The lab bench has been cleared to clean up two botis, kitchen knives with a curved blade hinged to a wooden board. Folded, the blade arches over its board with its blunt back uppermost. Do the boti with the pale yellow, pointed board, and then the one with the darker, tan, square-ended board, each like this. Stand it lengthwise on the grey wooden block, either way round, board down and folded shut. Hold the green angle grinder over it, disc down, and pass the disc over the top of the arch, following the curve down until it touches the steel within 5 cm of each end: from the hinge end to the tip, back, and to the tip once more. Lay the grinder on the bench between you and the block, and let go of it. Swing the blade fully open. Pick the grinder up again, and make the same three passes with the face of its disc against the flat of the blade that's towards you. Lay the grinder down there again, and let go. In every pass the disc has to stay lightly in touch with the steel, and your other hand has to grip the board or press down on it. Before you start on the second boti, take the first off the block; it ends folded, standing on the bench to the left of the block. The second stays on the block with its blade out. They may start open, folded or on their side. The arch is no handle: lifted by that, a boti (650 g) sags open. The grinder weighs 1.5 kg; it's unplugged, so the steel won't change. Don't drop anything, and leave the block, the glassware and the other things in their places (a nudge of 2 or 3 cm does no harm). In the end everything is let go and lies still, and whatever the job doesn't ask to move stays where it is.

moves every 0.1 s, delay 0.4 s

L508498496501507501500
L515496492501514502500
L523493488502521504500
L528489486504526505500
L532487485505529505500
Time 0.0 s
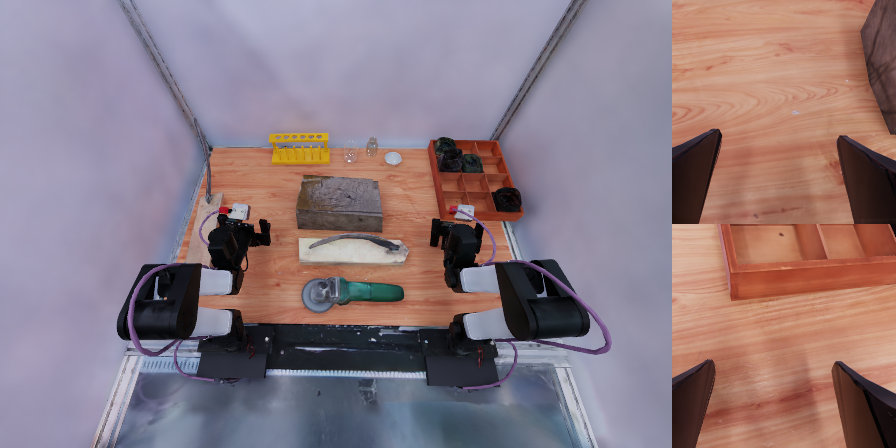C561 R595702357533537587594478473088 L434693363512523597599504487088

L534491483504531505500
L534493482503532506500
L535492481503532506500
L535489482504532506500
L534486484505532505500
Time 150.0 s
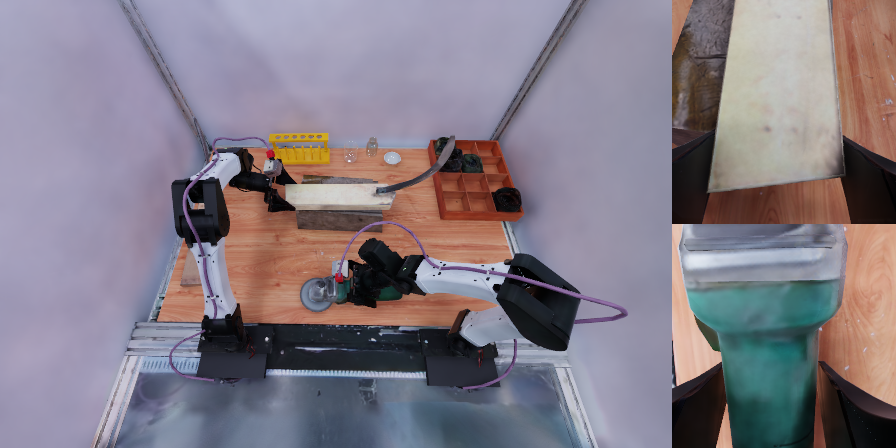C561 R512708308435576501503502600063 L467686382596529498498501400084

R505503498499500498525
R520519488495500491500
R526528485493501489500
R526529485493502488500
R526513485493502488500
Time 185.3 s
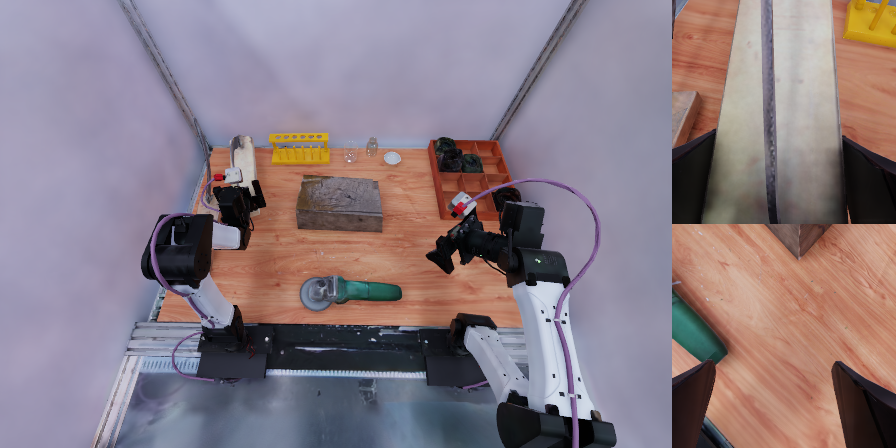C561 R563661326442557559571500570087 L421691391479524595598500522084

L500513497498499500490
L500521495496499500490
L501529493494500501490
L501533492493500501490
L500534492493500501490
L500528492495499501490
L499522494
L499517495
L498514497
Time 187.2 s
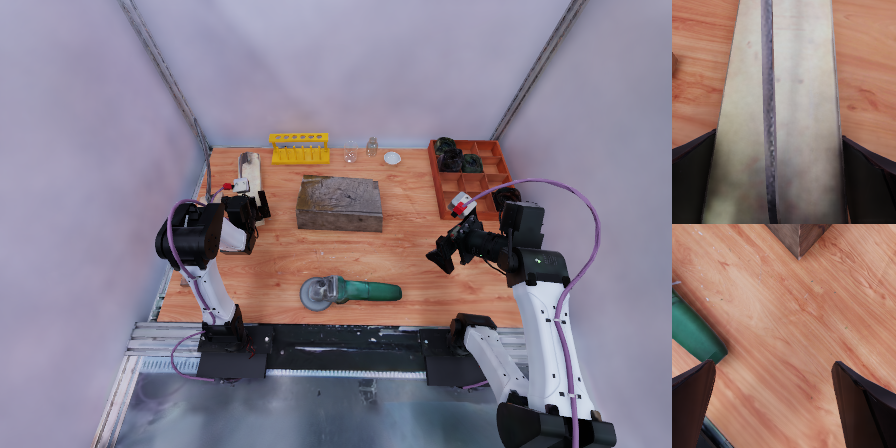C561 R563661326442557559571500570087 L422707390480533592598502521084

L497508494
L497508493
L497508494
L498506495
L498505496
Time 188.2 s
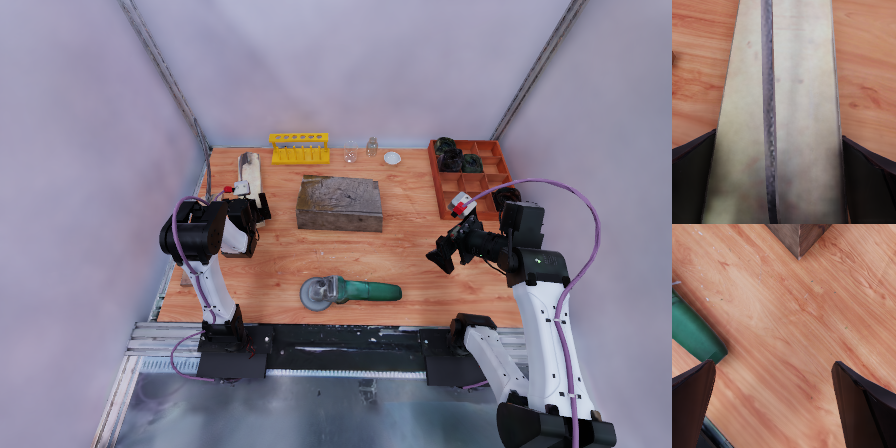C561 R563661326442557559571500570087 L422708389479531593598502521084

L500517491493500500514
L501530483487501499500
L503543476482502499500
L505548473479503498500
L506553471477504498500
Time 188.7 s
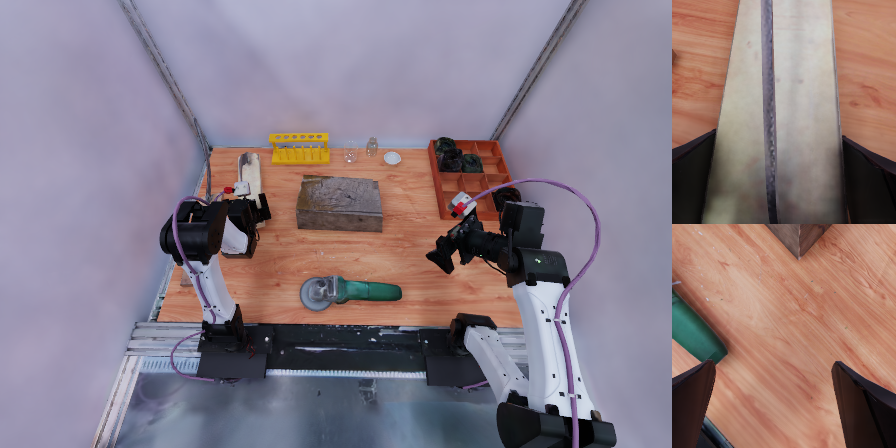C561 R563661326442557559571500570087 L422708389479531593598502521084

L506539472477504498500
L506526473477504498500
L507512473477504498500
L506497476479503498500
L507495470481503498500
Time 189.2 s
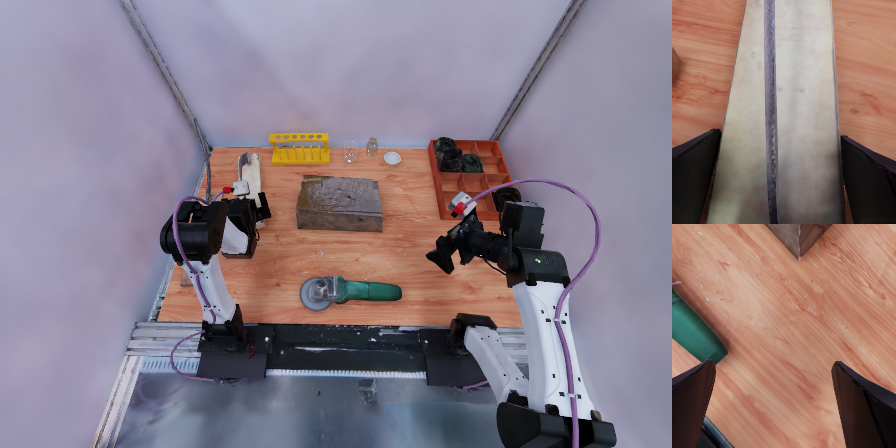C561 R563661326442557559571500570087 L421707389478528593597501522087

L508501464480503499500
L511509454479504499500
L514516444478504499500
L509527442476505499500
L503534445476505500500
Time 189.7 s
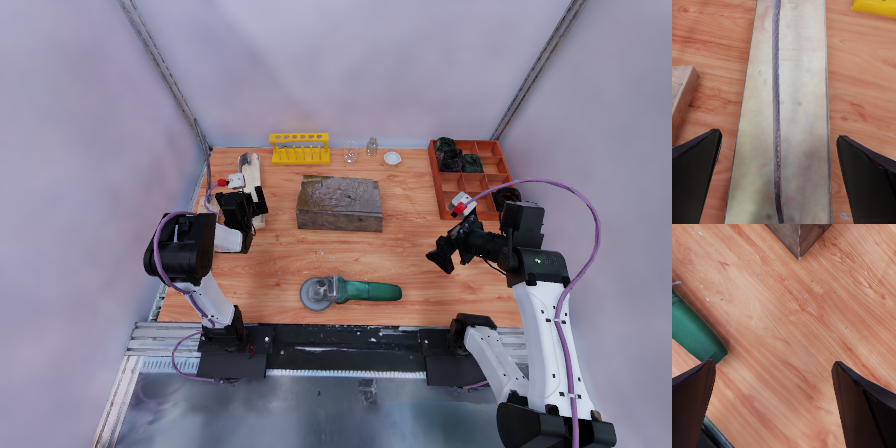C561 R563661326442557559571500570087 L421695387478529593597502523087

L488545454475506502500
L479554458474508503500
L467554465476509505500
L467548470480512505500
L476541475483514504500
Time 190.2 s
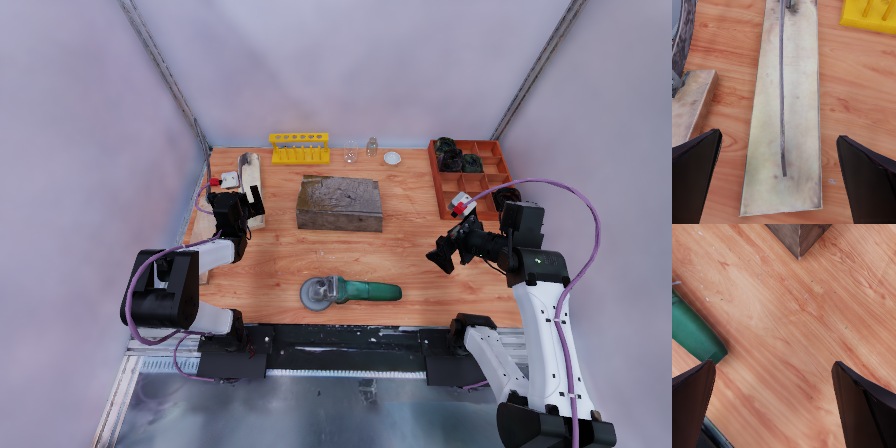C561 R563661326442557559571500570087 L422684378478528594597503522087

L479535480486516504500
L484533484488516504500
L489534485487515503500
L494534487488514501500
L500532488488513500500
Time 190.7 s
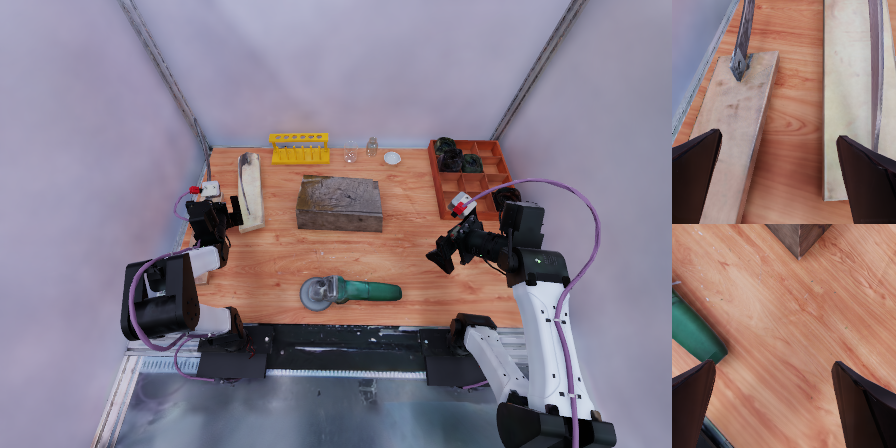C561 R563661326442557559571500570087 L404688371473531591596515523087

L501531489489512499500
L503530490489511497500
L508531491488510495500
L506528492489509496500
L503524494491509497500
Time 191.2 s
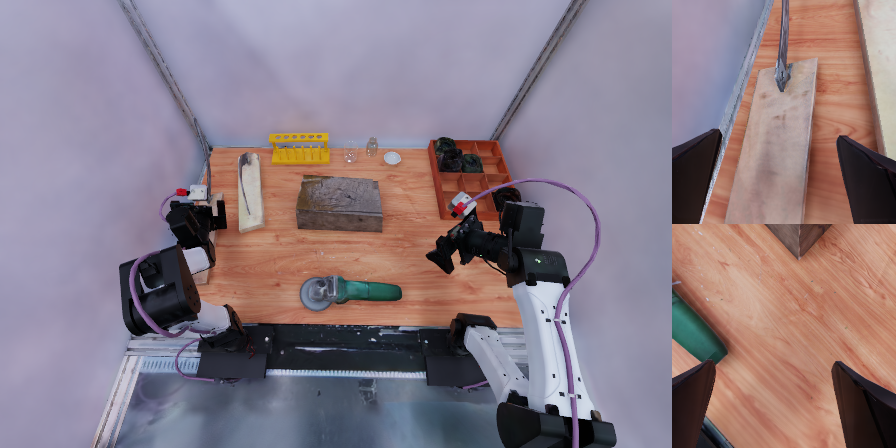C561 R563661326442557559571500570087 L392687370475526593595526518087

L503524494491508496500
L507526495490507494500
L513528496489508493500
L514529496489507492500
L514530496488507491500
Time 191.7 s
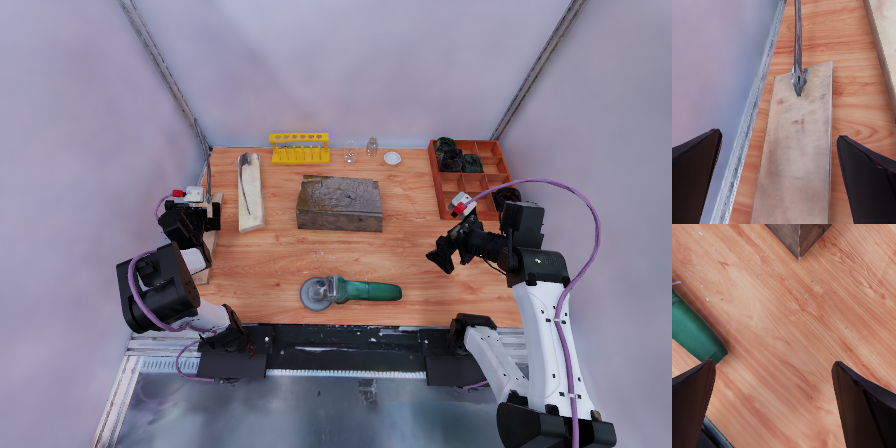C561 R563661326442557559571500570087 L388685370475523594593532516087

L514531495488507491500
L513530495488506491500
L511529493488504492500
L509526492489503493500
L506522492490501494500
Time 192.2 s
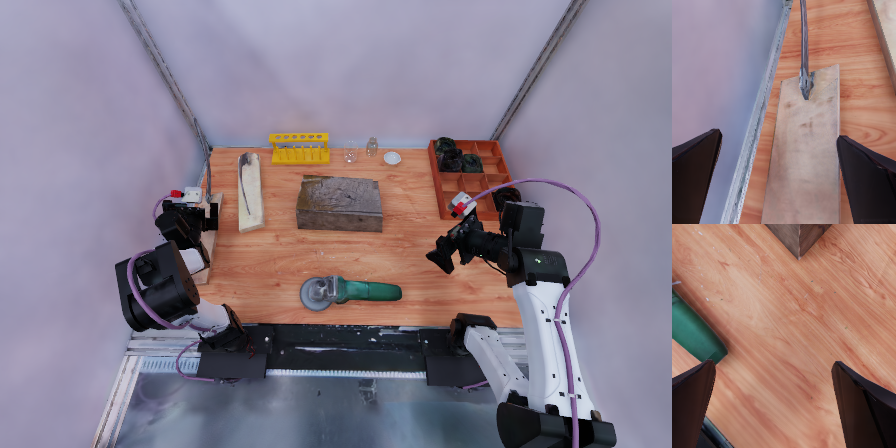C561 R563661326442557559571500570087 L387684370477521595593534515087

L504519493492500495500
L502515494494499496500
L501510495496499498500
L500506497497499499500
L500503498
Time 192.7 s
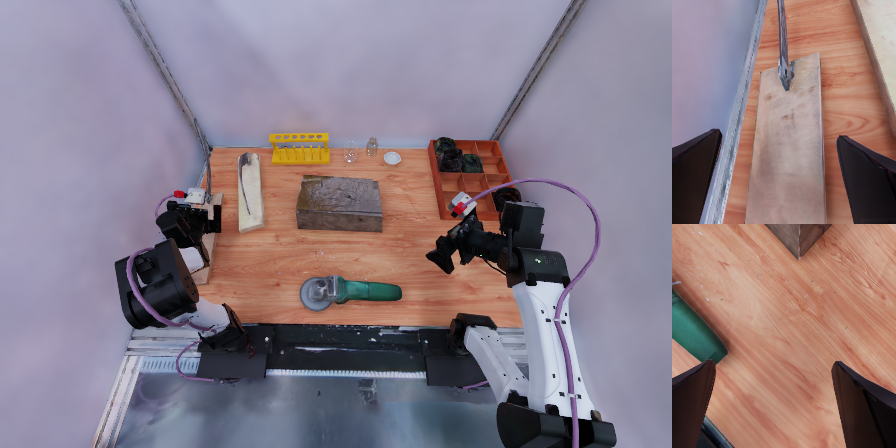C561 R563661326442557559571500570087 L390689370483528595595530508087

hold
L499498500
L498497500
L499497500
L499497500
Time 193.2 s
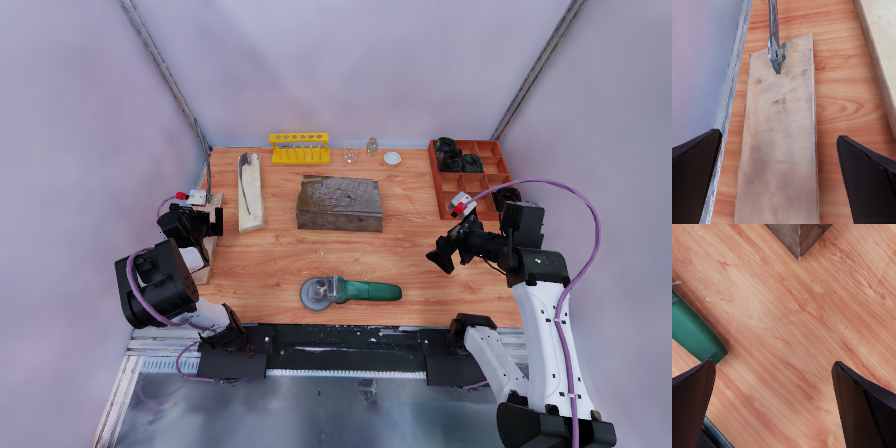C561 R563661326442557559571500570087 L391692368484533593596528507087

L499498500
L500498500
L500498501
L500497501
L500497501
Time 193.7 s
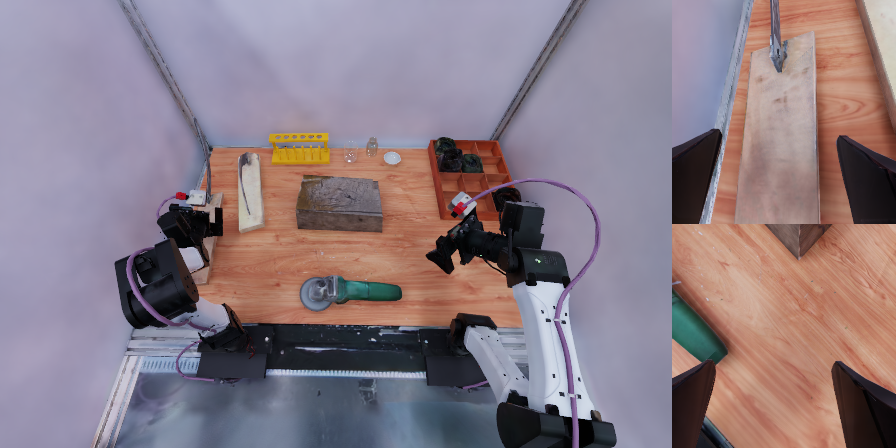C561 R563661326442557559571500570087 L390692368483533593596528507087

L498507501502500500500
L496516501504500501500
L495524500504500501500
L496532497503500500500
L500527496503500500500
L501519499504501501500
L501513499504501501500
L499510499503501500500
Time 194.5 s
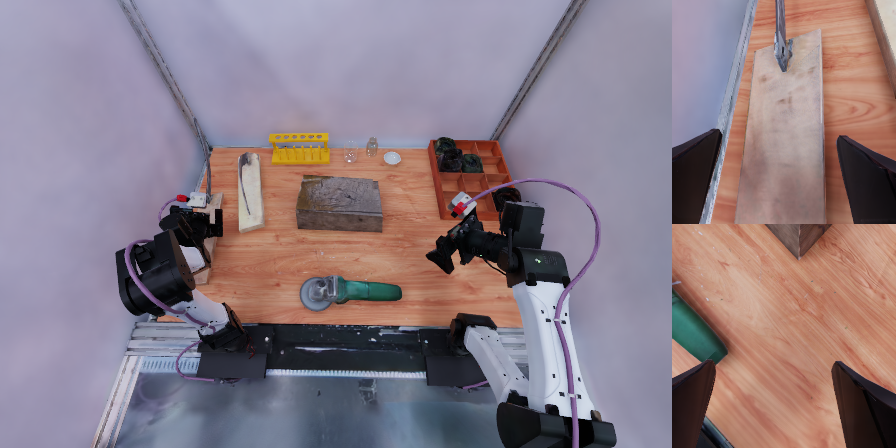C561 R563661326442557559571500570087 L389697369481532593595529509087

L497507497
L495506496
L494505496
L494506496
L493507497500502495500
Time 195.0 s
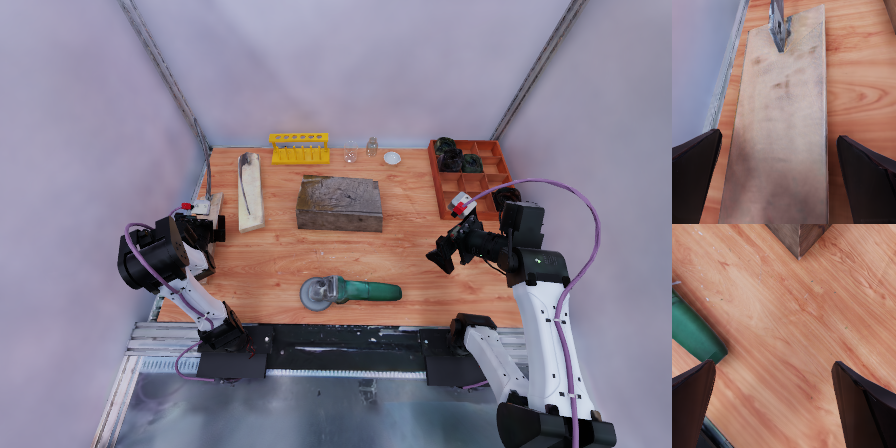C561 R563661326442557559571500570087 L387704369480530593595529511087

L492508497501501492500
L493509498501500488500
L492510498501499484500
L492511498501498482500
L491511498500497481500
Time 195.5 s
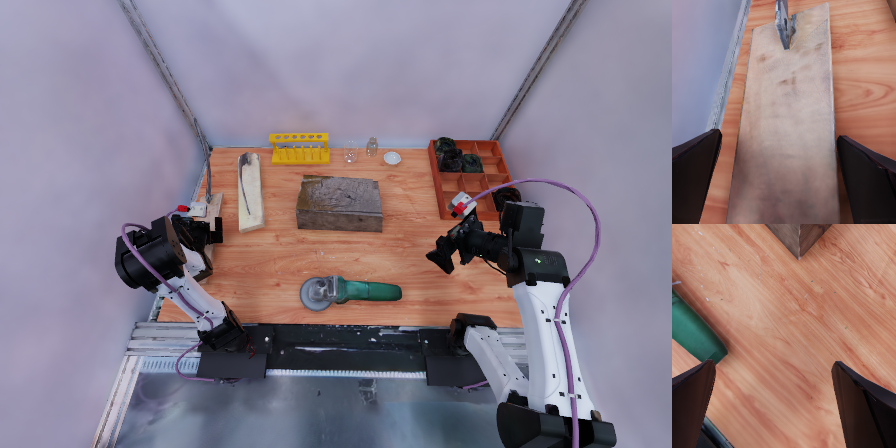C561 R563661326442557559571500570087 L386704368484529594596527508087

L494511498500497483500
L496512498499497486500
L499512498499497490500
L501512499499497493500
L501512499499498495500
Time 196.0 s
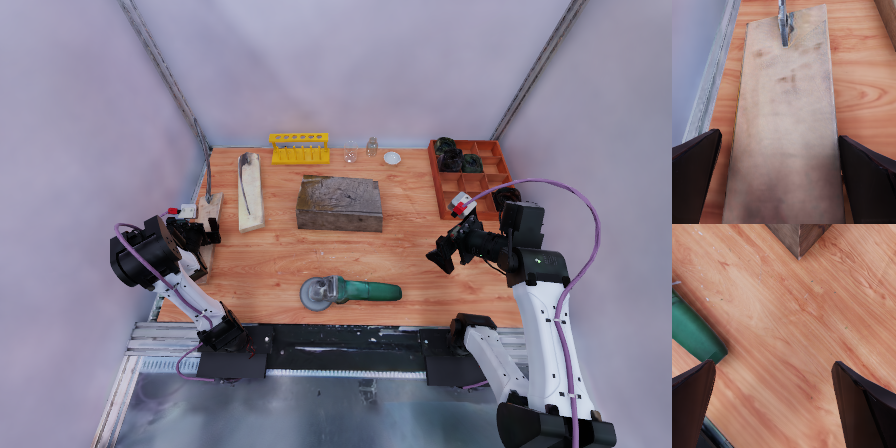C561 R563661326442557559571500570087 L385706368490528595599511507088

L500512499500498496500
L500511499500498497500
L501511499500498497500
L501507499500499497500
L501506499
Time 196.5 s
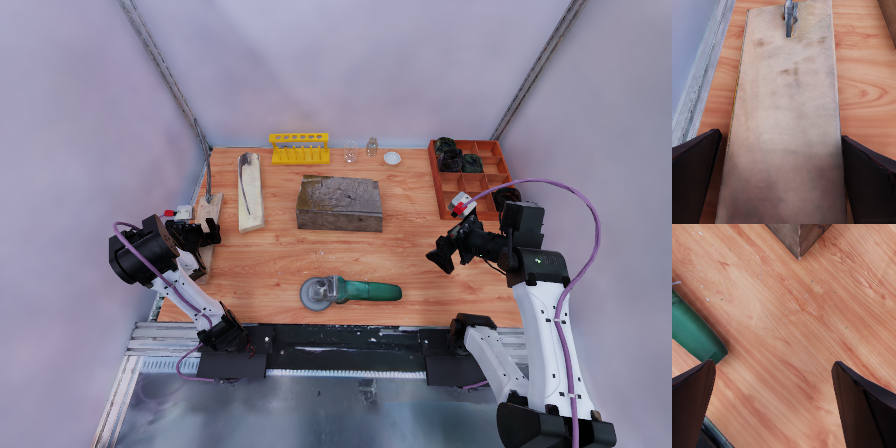C561 R563661326442557559571500570087 L385708368491530595600504509088

L501506499
L501506499
L501506499
L501506499
L501506498
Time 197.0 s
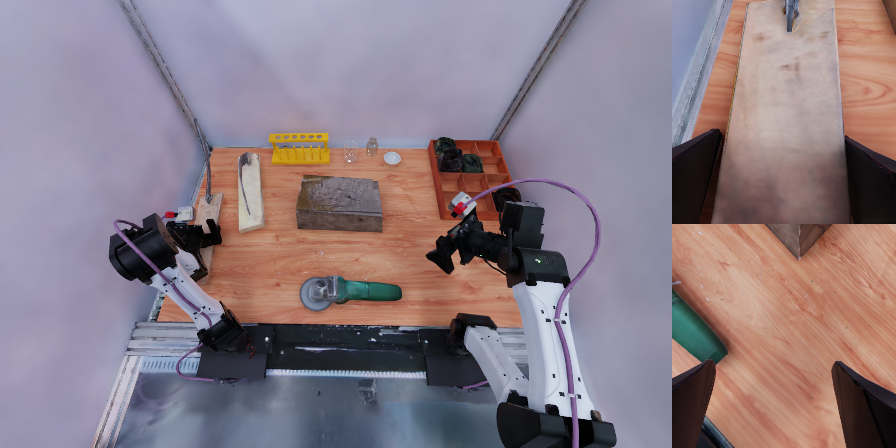C561 R563661326442557559571500570087 L384710368490529595600503509088

L501506498
L501506498
L501506497
L501506497
L501506497498500499460
L501506498498500499460
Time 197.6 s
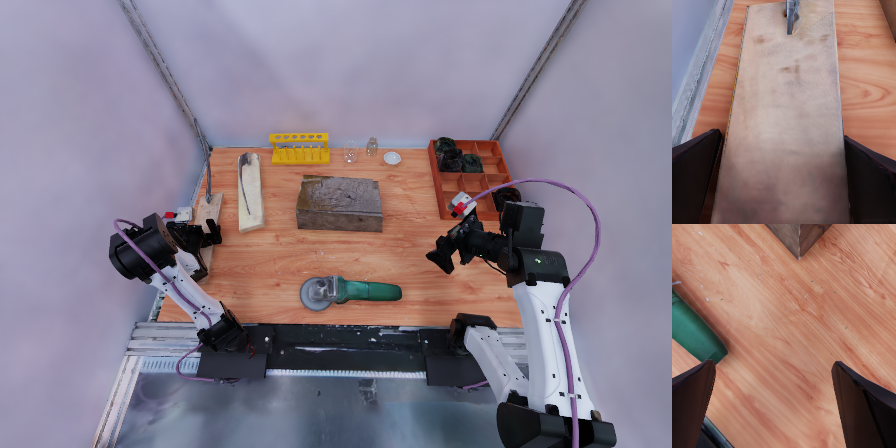C561 R563661326442557559571500570087 L384710369491528596600502509088

L499506497498499500460
L499505497498499500460
L499506497498499500460
L497493501501499502490
L495481505504499505490
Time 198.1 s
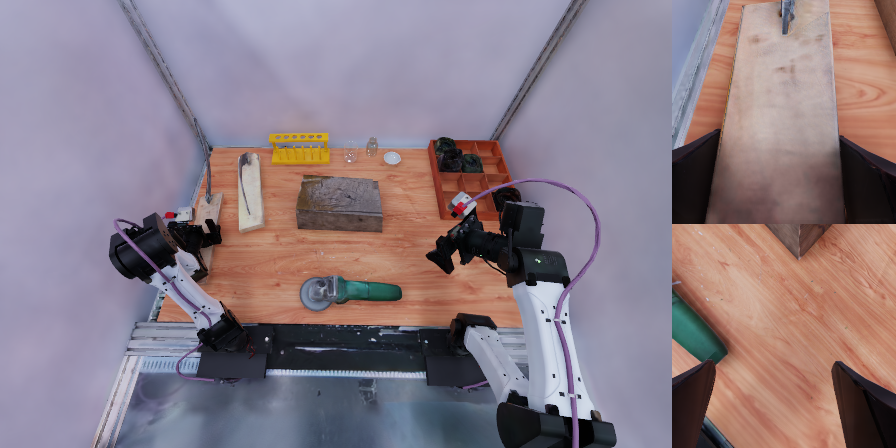C561 R563661326442557559571500570087 L385710369492528596600501508081

L493460508507500507490
L491439511510500509490
L493415513513502511490
L493419514515502512490
L493424518518503514490
L494409523522505517490
L494417522521505516490
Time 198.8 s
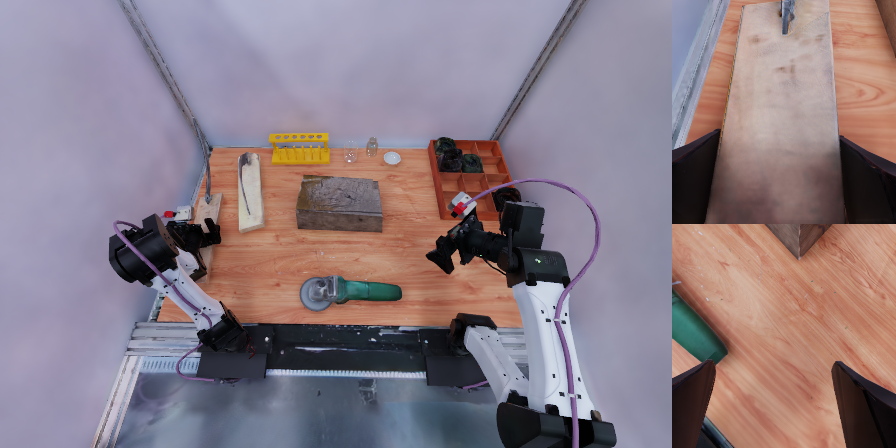C561 R563661326442557559571500570087 L385708367491533594599498511081

L493417522521505517490
L490418525524505518490
L490425524523505517490
L491429522522505517490
L492430522522505517490
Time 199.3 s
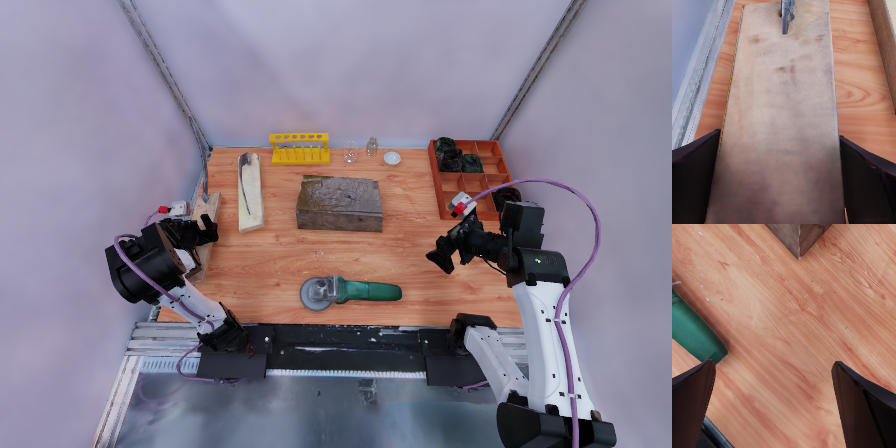C561 R563661326442557559571500570087 L386702366490535593599498511081

L493431522522505517490
L503414519521508516490
L505426515517507513490
L515421510513509511490
L525427508508511507490
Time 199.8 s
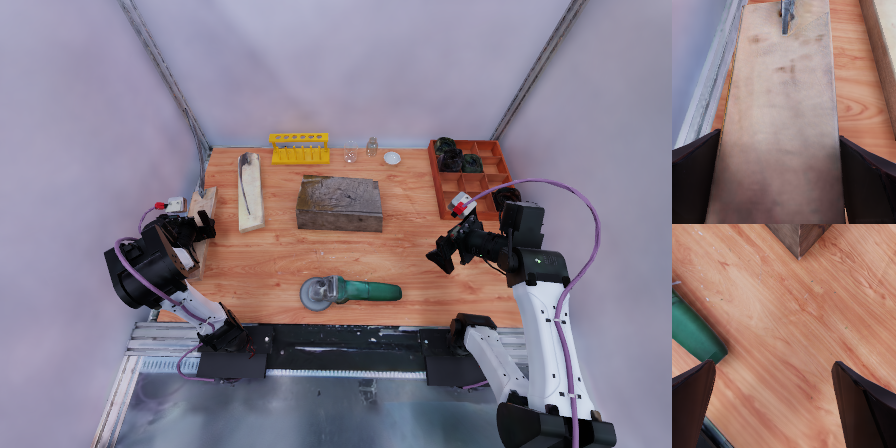C561 R563661326442557559571500570087 L384697368490531595599500511081

L533436503502513504490
L542449502499515502490
L546461502498517501490
L548479503497517500490
L548493503496517500490
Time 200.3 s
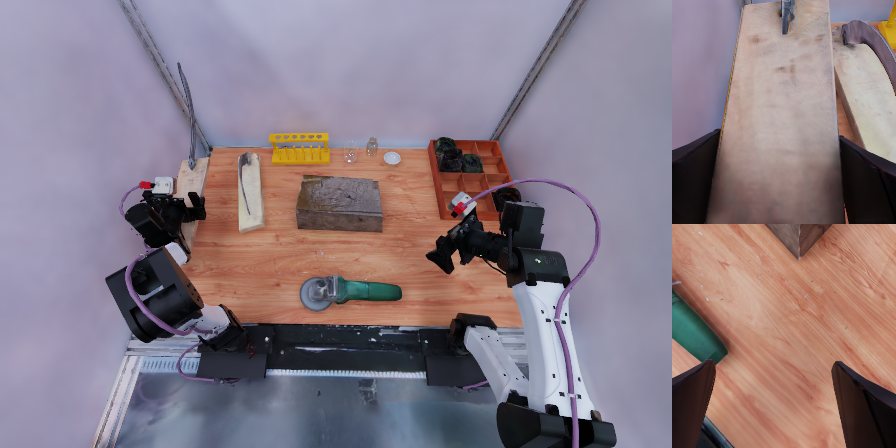C561 R563661326442557559571500570087 L388668373497513599599511502081

L539500503496514500490
L538501504498515501490
L539497506500515502490
L540493507503516503490
L545492508504518503490
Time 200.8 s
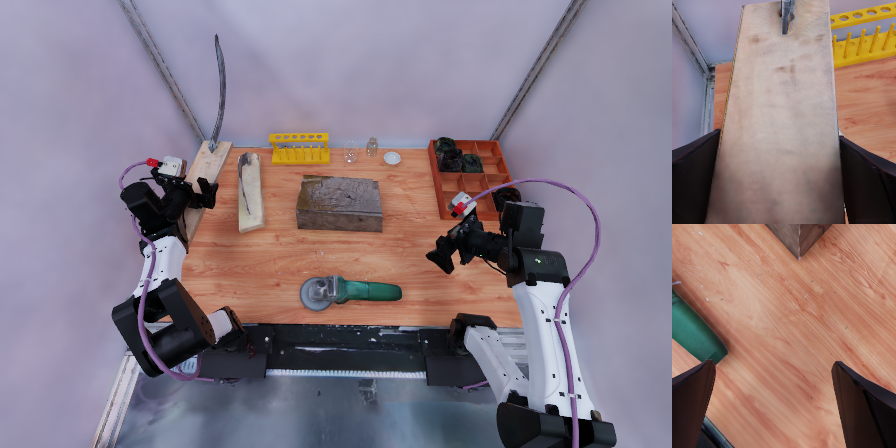C561 R563661326442557559571500570087 L406654373519514597597512479081

L546493508504519503490
L545494509504518503490
L545497509503518503490
L545501510502518502490
L543505510501518502490
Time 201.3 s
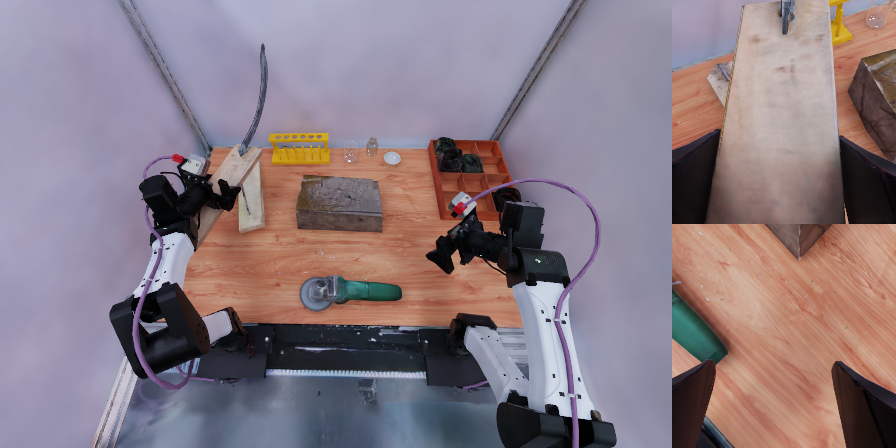C561 R563661326442557559571500570087 L423655374539517591591510459081

L544508510500518501490
L545508510500518501490
L544507510500517501490
L546507509501518501490
L546508509501519501490
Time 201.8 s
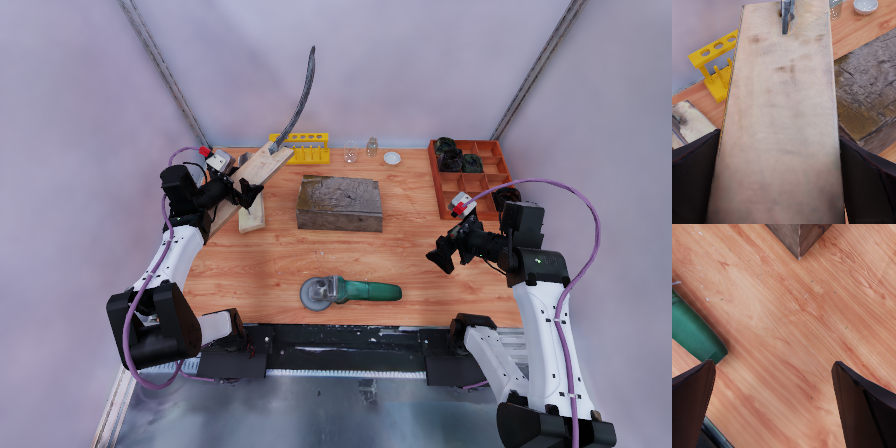C561 R563661326442557559571500570087 L441653375559516579578514439081

L545510508501518501490
L546512508501519502490
L547513507501519502490
L547513507501519501490
L548515505500520501490
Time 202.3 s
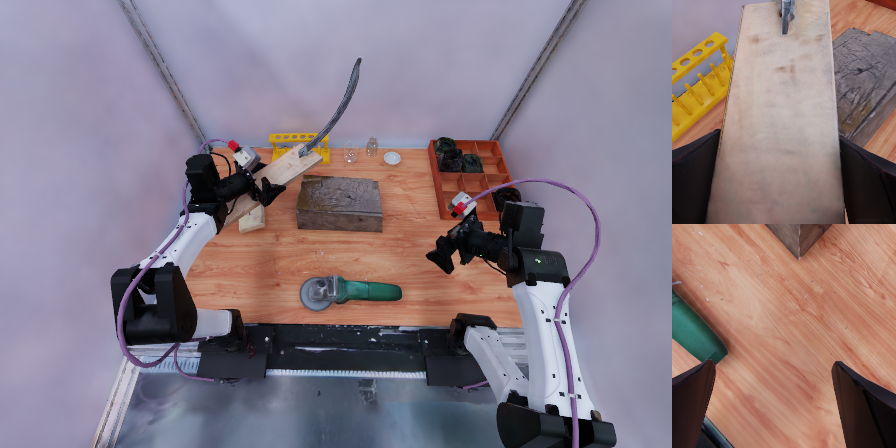C561 R563661326442557559571500570088 L459654377575517564562514423081

L548517504500520501490
L546518503500520501490
L547519502499521501490
L548520500498521501490
L547520499498521501490
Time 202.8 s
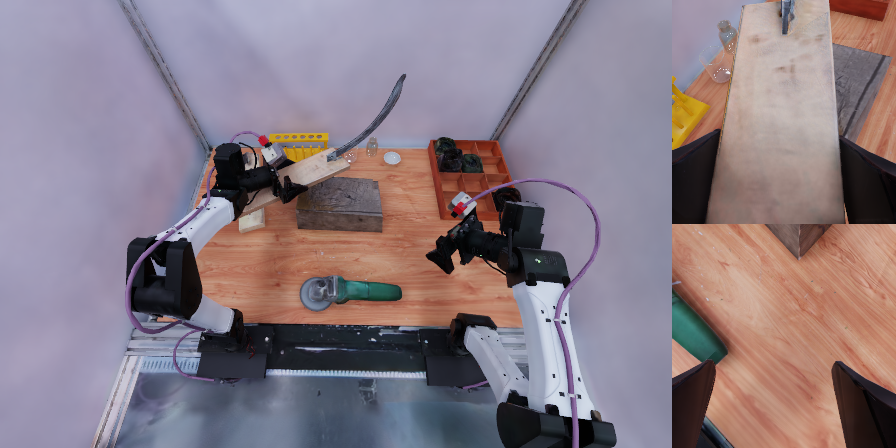C561 R563661326442557559571500570088 L476656379587517545543515411081

L547522497497521501490
L544522495497521501490
L536522495496518501490
L530524493495516501490
L524525492494514501490
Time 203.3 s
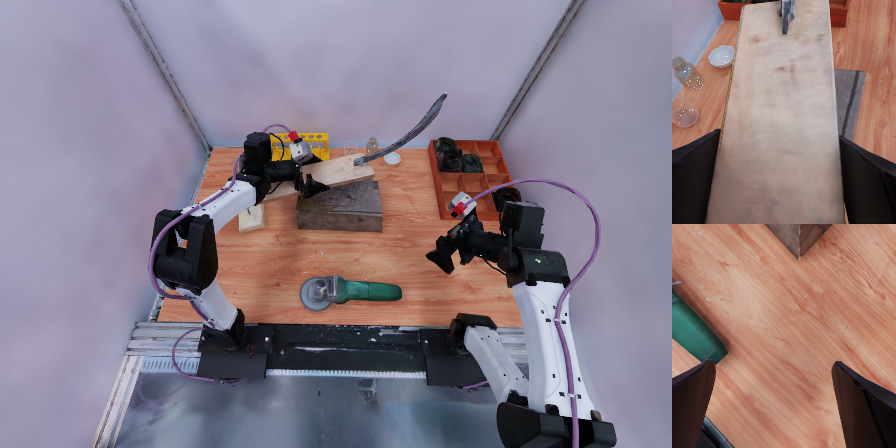C561 R563661326442557559571500570088 L494658382595518525522518404081

L521525492493512502490
L517523492493511501490
L512524490492509502490
L509524489491508502490
L507525490491507502490
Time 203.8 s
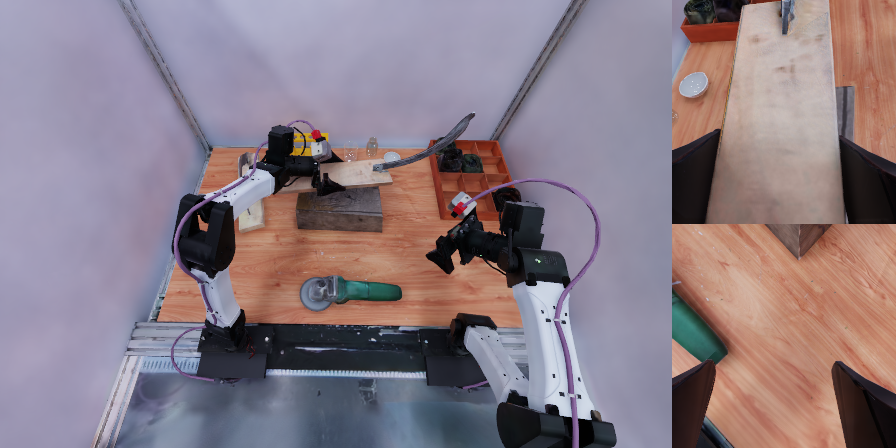C561 R563661326442557559571500570088 L506661383598519509506519402081

L508525490491506502490
L508526489491506501490
L508526489491506502490
L507523490491506501490
L505520491492505501490
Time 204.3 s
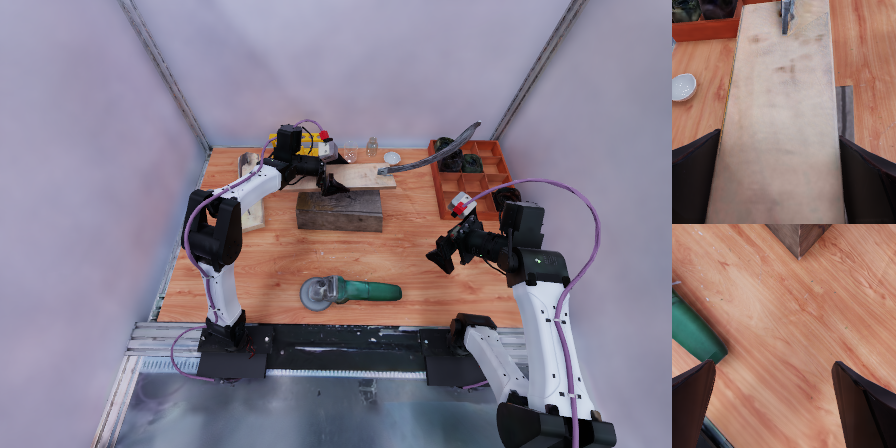C561 R563661326442557559571500570088 L509664384598522505501517401081

L504518491493505500490
L504516490493505500490
L504516491494505500490
L504516491494505500490
L503514491494505500490
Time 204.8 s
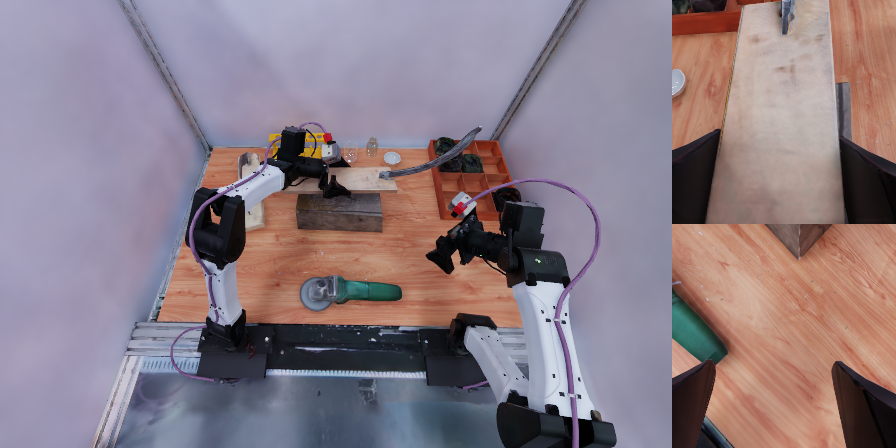C561 R563661326442557559571500570088 L510667383597523503500514401081

L503510491495504500490
L502503493497503499490
L501497495
L500495497
L500496499
L499497500
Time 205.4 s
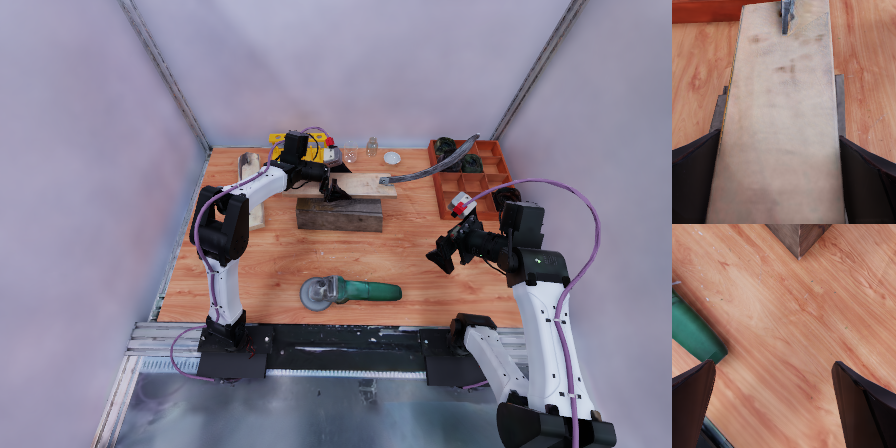C561 R563661326442557559571500570088 L511672382597525500497509400081

L499498501
L499498501
L499498501
hold
hold
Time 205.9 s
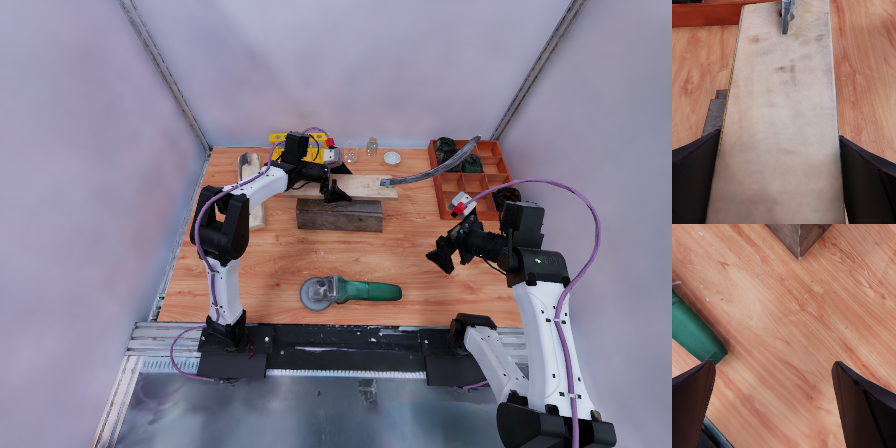C561 R563661326442557559571500570088 L512671381597523497495508400081

hold
hold
hold
hold
L498509499497497503490
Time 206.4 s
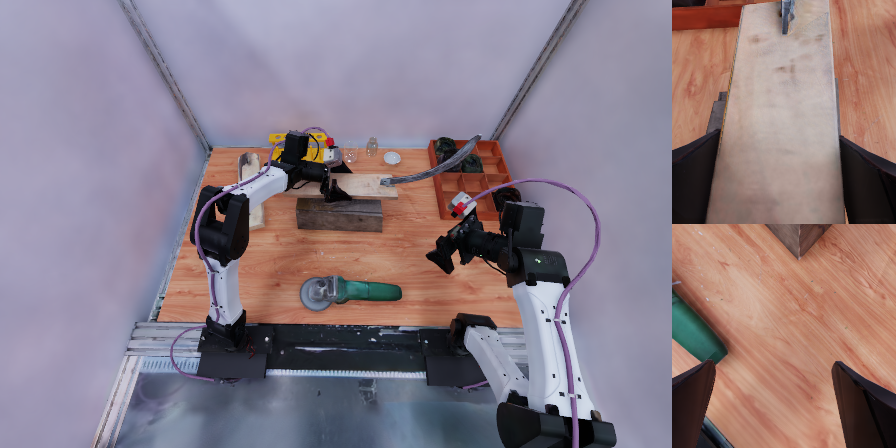C561 R563661326442557559571500570088 L512671381597523498495509401081

L497518498495495505490
L496523498494494506490
L496525500494492507490
L498520503497493506490
L499516504499494505490
L501513504500496504490
L501513504500496503490
L502515503500497503490
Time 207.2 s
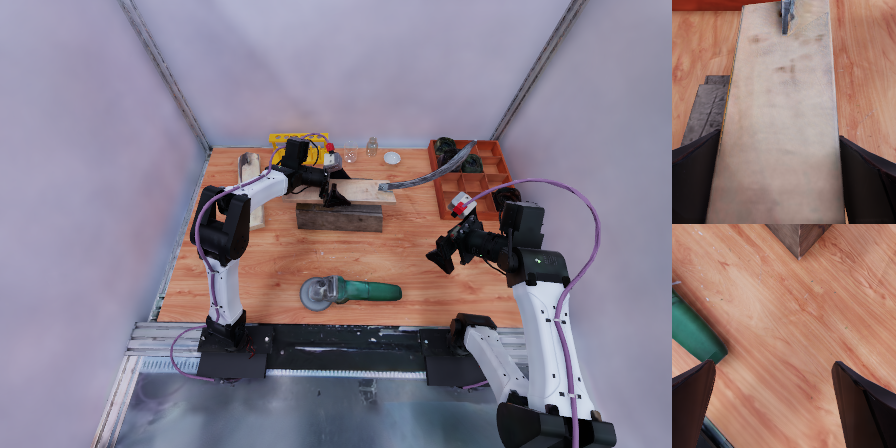C561 R563661326442557559571500570088 L511677380597526498497503400081

L501517503500497503490
L501519503499497503490
L501520503499497503490
L501522503499497503490
L501523503499497503490
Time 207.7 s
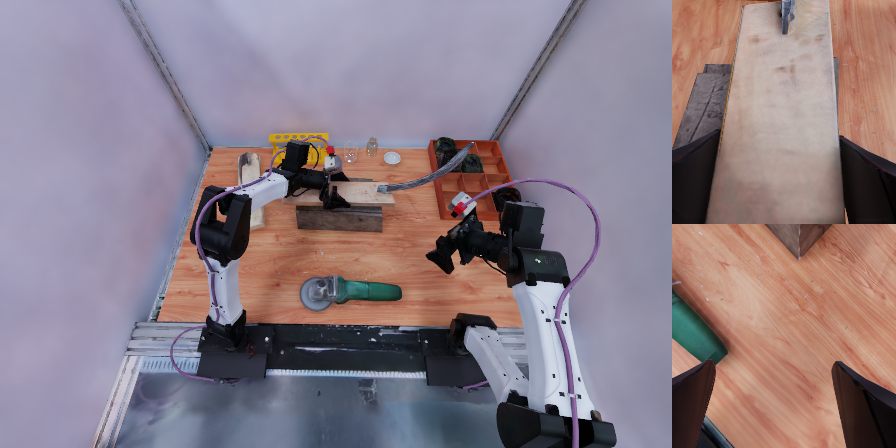C561 R563661326442557559571500570088 L510679380596527501500503400081

L501522504499497503490
L502520504498497503490
L502519504498497503490
L501519504497497503490
L501520503497497504490
